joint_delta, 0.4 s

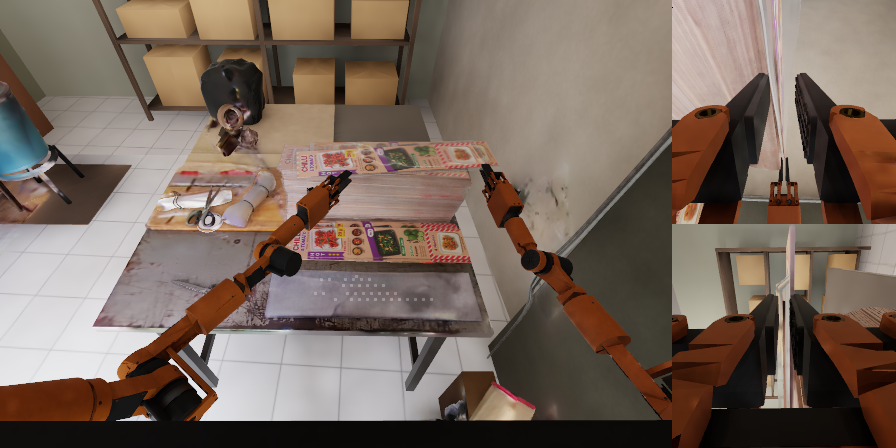R joints 137 -63 -129 -45 68 -10 67, 806 -436 253, 100 1 0, 0 0 -100, 7. L joints -113 -106 123 -56 -14 -6 -76, 761 -27 258, 82 -58 -1, 1 -2 100, 17. Torso joints 90. Base. Camera 57 2 834, 68 0 -74, 0 -100 0

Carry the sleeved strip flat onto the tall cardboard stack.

R491492526499500505476493 L515500498478505511504502 B500500500
